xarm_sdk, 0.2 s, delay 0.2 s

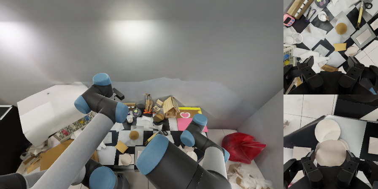R 234 -295 56, -16 0 -99, -16 99 3, 75. L 327 219 301, -3 0 -100, -68 -73 3, 85. Camera -102 21 962, 68 2 -74, 2 -100 -1
right.set_servo_cartesian([233.6, -294.8, 56.1, 178.3, -9.2, -170.6])
right.set_gripper_position(754)
left.set_servo_cartesian([327.5, 219.0, 301.3, 178.5, 1.3, -43.0])
left.set_gripper_position(849)

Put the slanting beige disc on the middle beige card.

right.set_servo_cartesian([257.6, -229.7, 51.4, 179.4, -7.1, -160.4])
right.set_gripper_position(634)
left.set_servo_cartesian([327.5, 219.0, 301.2, 178.5, 1.3, -43.0])
